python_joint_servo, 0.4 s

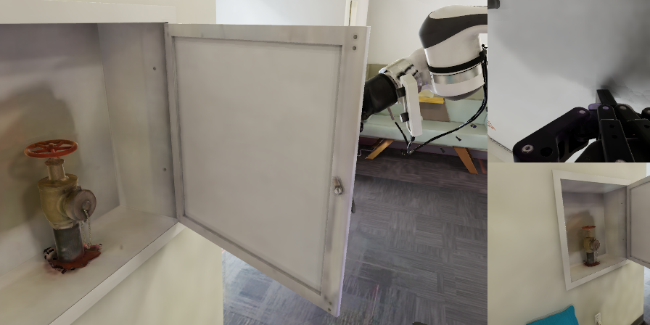R joints 12 -40 -49 -132 36 118 -13, 435 -191 491, 66 60 -45, 18 45 88, 1. Camera 203 613 706, 44 -83 -35, -88 -47 0
arm.servo_j([0.216, -0.703, -0.860, -2.307, 0.622, 2.059, -0.225])
arm.gripper.move(0.001)

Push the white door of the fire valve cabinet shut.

arm.servo_j([0.223, -0.625, -0.550, -2.344, 0.597, 2.176, -0.043])
arm.gripper.move(0.000)
